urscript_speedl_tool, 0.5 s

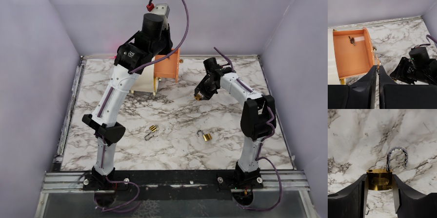R 192 875 573, -12 93 34, 78 30 -55, 37. L 26 540 592, 40 35 85, 91 -27 -32, 5. Camera 962, 0 87 49, 100 0 0

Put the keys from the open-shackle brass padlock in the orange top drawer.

speedl(in_tool([-0.016, 0.036, 0.065, -0.21, 0.15, -0.29]), a=5) # right
rq_move(255) # right
speedl(in_tool([-0.171, -0.075, 0.179, 0.16, -0.29, 0.24]), a=5) # left
rq_move(255) # left
